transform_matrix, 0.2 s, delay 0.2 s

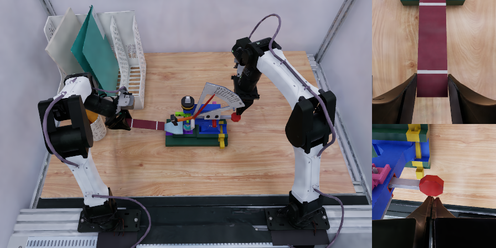R 335 -133 154, 1 13 -99, -2 -99 -13, 0. L 332 262 87, 0 -77 -64, -100 1 -1, 35. Camera -200 51 920, 53 0 -85, -1 -100 -1
right matrix: 1.000 -0.015 0.005 0.335 -0.016 -0.991 0.135 -0.133 0.003 -0.135 -0.991 0.154; gripper: 0.000
left matrix: -0.018 -1.000 -0.002 0.332 -0.638 0.012 -0.770 0.262 0.770 -0.013 -0.638 0.087; gripper: 0.035

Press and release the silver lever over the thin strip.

right matrix: 1.000 -0.015 0.006 0.335 -0.016 -0.991 0.135 -0.133 0.004 -0.135 -0.991 0.155
left matrix: -0.012 -1.000 -0.014 0.334 -0.558 0.018 -0.830 0.227 0.830 -0.002 -0.558 0.075; gripper: 0.000
